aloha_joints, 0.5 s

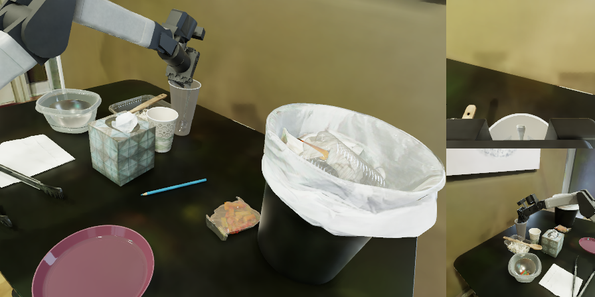R joints 4 146 126 -14 -15 -10, 660 83 160, 78 32 -54, 37 -93 -1, 19. Camera 55 -490 474, 71 46 -53, 62 -77 15
[0.070, 2.546, 2.201, -0.243, -0.264, -0.166, 0.26]

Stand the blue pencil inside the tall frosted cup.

[0.038, 2.378, 2.208, -0.390, -0.237, -0.129, 0.27]
